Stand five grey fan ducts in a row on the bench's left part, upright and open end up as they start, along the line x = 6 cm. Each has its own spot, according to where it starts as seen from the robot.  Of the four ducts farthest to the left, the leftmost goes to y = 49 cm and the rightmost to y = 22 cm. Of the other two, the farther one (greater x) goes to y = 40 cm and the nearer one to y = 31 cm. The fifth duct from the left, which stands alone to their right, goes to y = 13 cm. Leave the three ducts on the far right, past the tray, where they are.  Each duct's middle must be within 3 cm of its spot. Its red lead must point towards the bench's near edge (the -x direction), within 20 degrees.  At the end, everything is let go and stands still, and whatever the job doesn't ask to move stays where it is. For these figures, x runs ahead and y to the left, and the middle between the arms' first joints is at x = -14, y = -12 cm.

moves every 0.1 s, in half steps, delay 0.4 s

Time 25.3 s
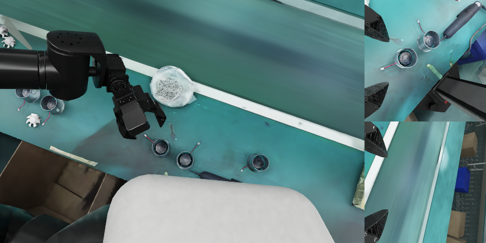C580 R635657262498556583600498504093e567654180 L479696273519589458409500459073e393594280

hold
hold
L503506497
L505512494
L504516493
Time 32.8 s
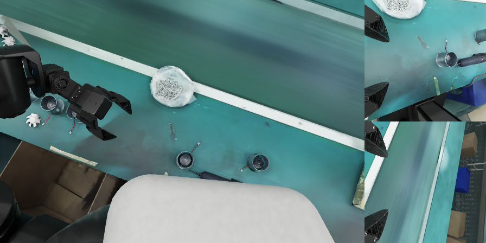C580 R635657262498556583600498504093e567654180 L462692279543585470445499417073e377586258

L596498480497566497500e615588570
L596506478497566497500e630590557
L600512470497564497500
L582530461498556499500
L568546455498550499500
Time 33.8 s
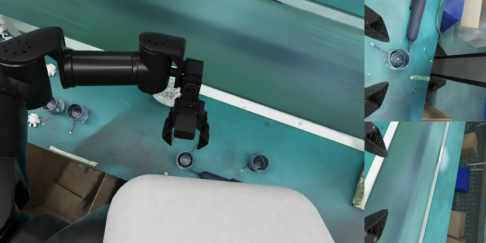C580 R635657262498556583600498504093e567654180 L505698263493581442401501514073e428620290

hold
L499506498
L500512494
L499516490
L497516489
L497516489
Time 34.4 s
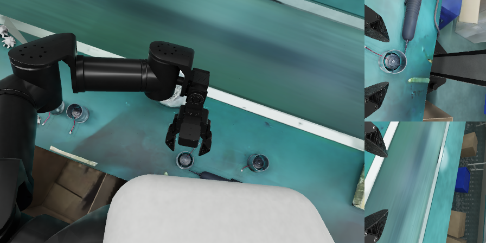C580 R635657262498556583600498504093e567654180 L505703260490581442401500517073e432623289

L497516489
L497516489
L497518489
L497518489
L497516489
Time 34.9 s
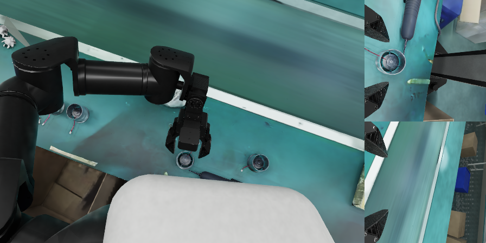C580 R635657262498556583600498504093e567654180 L505706258490581442401500517073e432625288

L497516490
L497516490
L498510492
L499504496
hold
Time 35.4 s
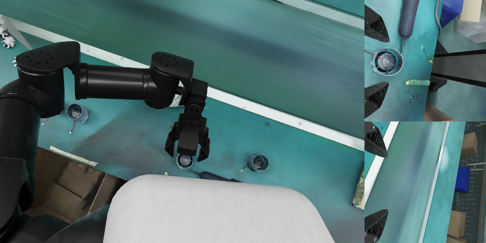C580 R635657262498556583600498504093e567654180 L504710256490581442401500517073e433626287

hold
L499500498500500500460
L499500498500500500460
L499500498500500500460
L498500501500500500460
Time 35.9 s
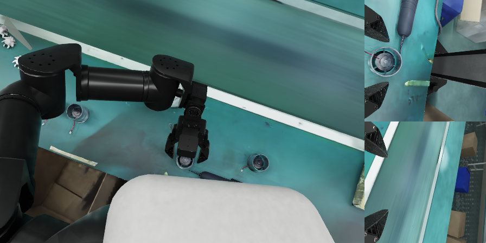C580 R635657262498556583600498504093e567654180 L504711255490581442401500517073e433627286

L500500500500500500460
L500500500500500500460
L500482500
L501462502
L494430508500486500490
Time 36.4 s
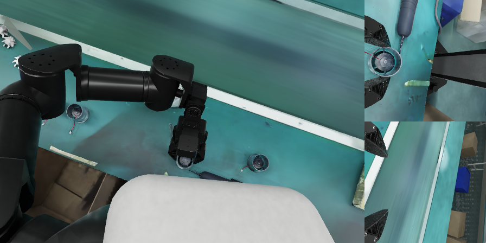C580 R635657262498556583600498504093e567654180 L504711254490581442401500517052e433627286

L488408514501472498490
L467426522501452498490
L457452525501436498490
L445478525501430502490e367460440
L446490522500430500490e379458432
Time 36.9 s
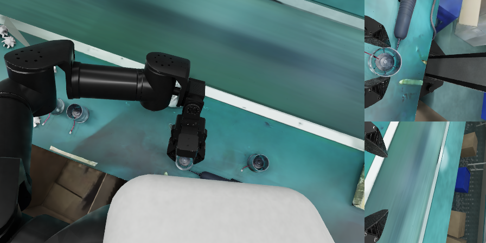C580 R635657262498556583600498504093e567654180 L503702254493580441400499510052e426623286

L447496520498430501490
L444498523499430502490
L444498523501430502490
L442498522501430502490
L441498520499432502490
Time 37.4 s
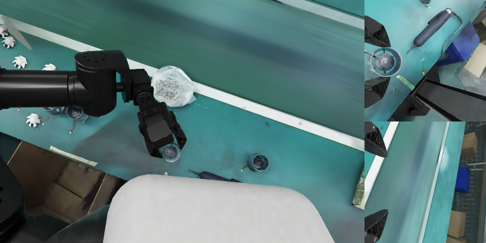C580 R635657262498556583600498504093e567654180 L493694261529581448412501452052e396611276

L441500520499432502490
L443502519499430502490
L440502516499430502490
L442500515498432501490
L442502515496432501490
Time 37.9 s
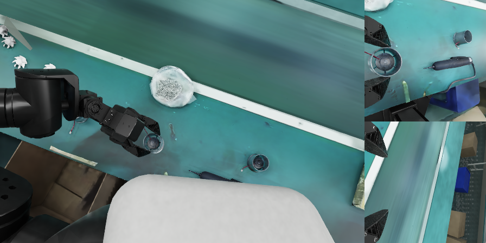C580 R635657262498556583600498504093e567654180 L481693268555580477460501408052e378592262

L444504517497430503490e499460490
L446502514498430501490e501472498
L445502512498432501490
L443504513496430501490
L448504514498430501490
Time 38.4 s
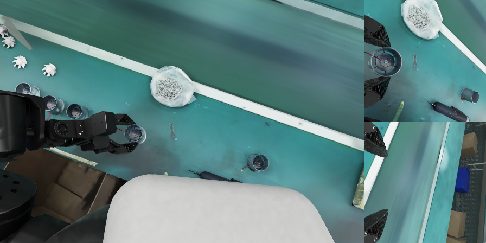C580 R635657262498556583600498504093e567654180 L467693275557580515525500403052e374577253

L450504513498432499490
L451504510497432497490
L450506513498430499490
L453516512498430499490
L456524513498432499490
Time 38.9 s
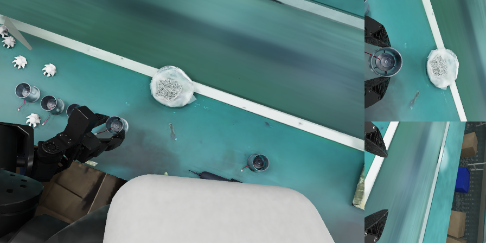C580 R635657262498556583600498504093e567654180 L453693282536580548579501439052e374576252

L462554511498442499490
L472578511499452498490
L487574504499474498490
L498558501500494500490
L498536501
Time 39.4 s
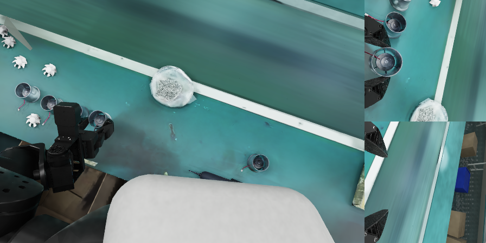C580 R635657262498556583600498504093e567654180 L439697286501581559600501498052e375590254

L500522500
L500510500
L500504500e497502490
Le497502490
hold
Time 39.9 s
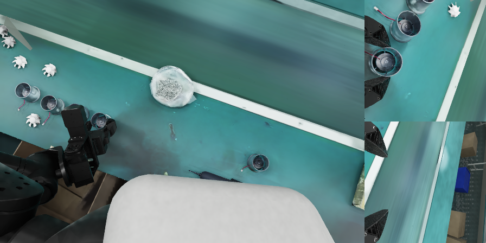C580 R635657262498556583600498504093e567654180 L436710288491581559599500514052e379606256

hold
hold
hold
hold
hold
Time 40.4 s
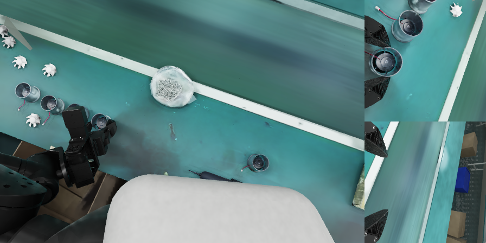C580 R635657262498556583600498504093e567654180 L436711287491581558599500514052e379606255

hold
L500500500500500500523
L500500500500500500523
L499484498500500500520
L499468496498500501509
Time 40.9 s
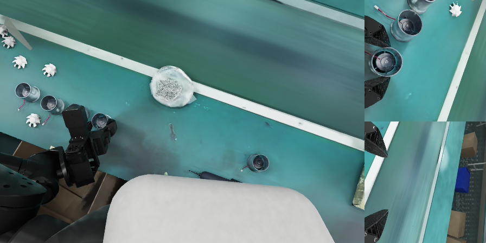C580 R635657262498556583600498504093e567654180 L436711287491581559599500514052e379606255

L503436497
L510412499500504500500
L554416492502528499500
L591432483502548499500
L613460481501558498500
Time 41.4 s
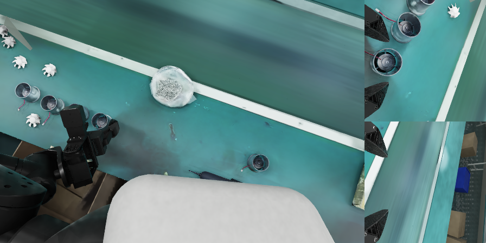C580 R635657262498556583600498504093e567654180 L436707287491581558599501514073e378603255

L616480482501560498500
L618492482501560498500
L623492480501562498500
L624494482501562498500
L625492484503562497500
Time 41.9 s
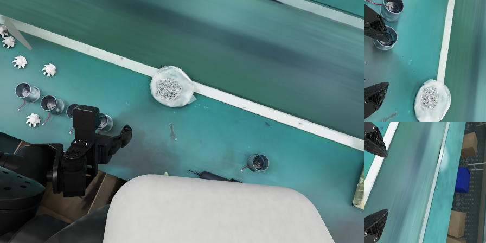C580 R635657262498556583600498504093e567654180 L455692282512581557598501478074e376594256

L625492484503562497500
L625492486501560498500e552576533
L624490488503560497500e567582536
L626490487503560495500
L625492486503560497500
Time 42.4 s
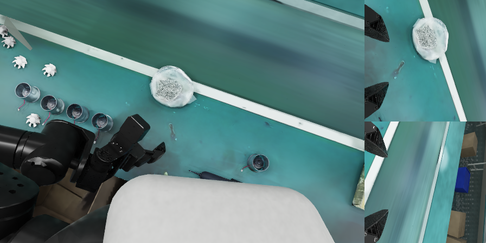C580 R635657262498556583600498504093e567654180 L485692274541582540569500428074e382604262

L626492487503560497500
L625494484501562498500
L621496480502562499500e630526557
L623502478504560499500e634512552
L625508471501558498500
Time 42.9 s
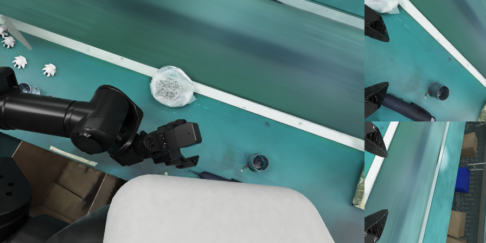C580 R635657262498556583600498504093e567654180 L516692268557581510519499402074e402621274

L612530471502552499500
L602548470502544501500
L563552475501524504500
L537548485503508503500e547522484
L512530492e516520485
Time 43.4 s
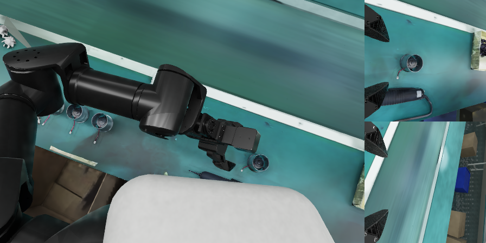C580 R635657262498556583600498504093e567654180 L547693261556580479465500406074e433625288

L503510489
hold
hold
L506504498
L509512495
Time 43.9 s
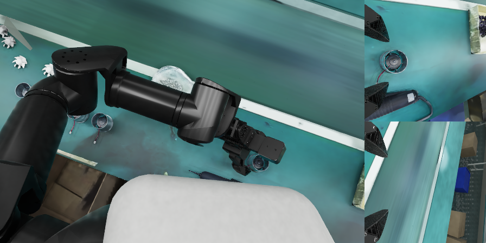C580 R635657262498556583600498504093e567654180 L559703257551581471451500413074e450626288

L508516493
L508518491
L508518491
L508516491
L507518494
L508518493
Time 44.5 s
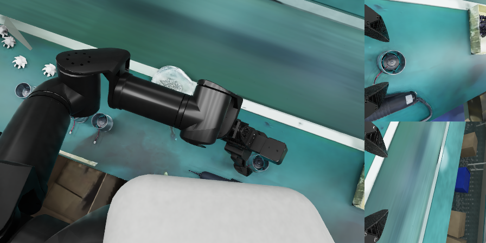C580 R635657262498556583600498504093e567654180 L561705256551581471451500413074e451627287

L506518492
L508518491
L507518494
L507516494
L503510495
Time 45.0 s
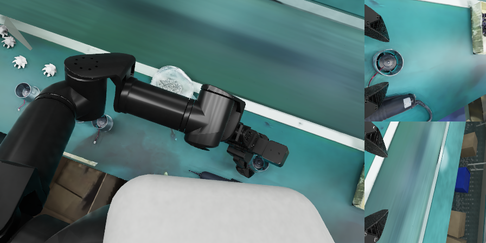C580 R635657262498556583600498504093e567654180 L563708255551581472451500413074e454628286

L501504496
hold
hold
hold
hold
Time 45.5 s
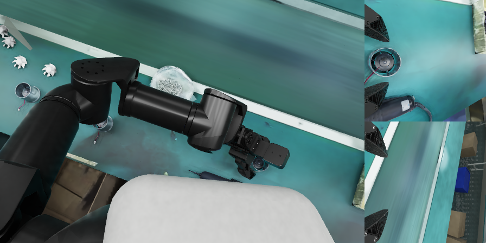C580 R635657262498556583600498504093e567654180 L565711254551581472451500413074e456630284

hold
L500502500500500500460
L500502500500500500460
L500500500498500501460
L499500498498500501460
L500498500500500500460
L500498500500500500460
L502480499
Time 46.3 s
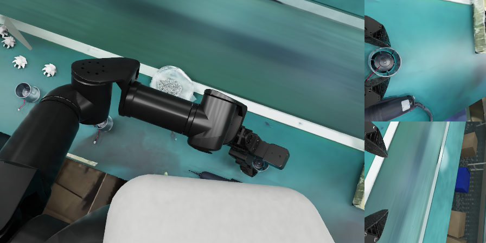C580 R635657262498556583600498504093e567654180 L565712254551581471451500413052e456630284

L502460499
L488424508501494498490
L465404517501490498490
L427422528501482498490
L396446535501474498490e378518482
